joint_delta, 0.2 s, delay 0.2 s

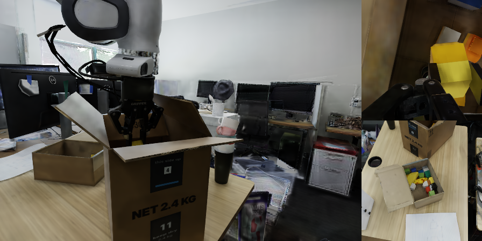R joints -19 -3 -13 -132 12 128 69, 444 -239 228, 7 14 -99, 96 -29 3, 33. Camera 136 -593 382, 80 57 -20, 59 -81 5

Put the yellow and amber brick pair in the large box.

R496604499499663596401467
